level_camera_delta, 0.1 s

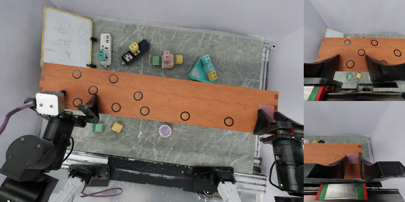R 340 464 -2, 14 34 93, 99 -4 -13, 44. L -207 466 49, 11 35 93, 99 0 -11, 91. Camera 853, 1 100 7, 100 -1 0

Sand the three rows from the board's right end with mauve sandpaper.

R497528490488498503485 L497528491490500504501
